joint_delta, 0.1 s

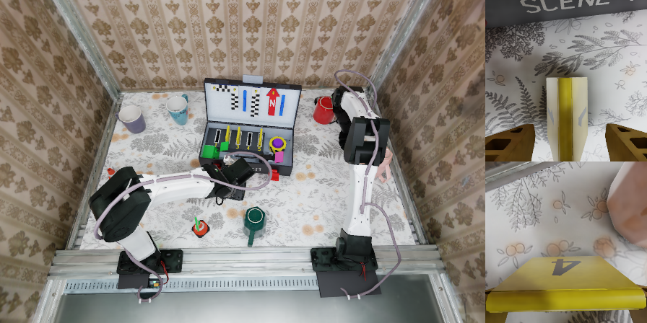R joints -8 145 124 -80 33 110, 433 -436 27, -22 -53 -82, -92 38 0, 79. L joints -59 94 55 -32 -16 -40, 231 50 50, 39 -9 -92, -22 -98 1, 47. Camera -159 8 901, 51 0 -86, -1 -100 -1

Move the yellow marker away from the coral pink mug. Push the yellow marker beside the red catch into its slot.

R500496500500499500468 L500500500500500500457
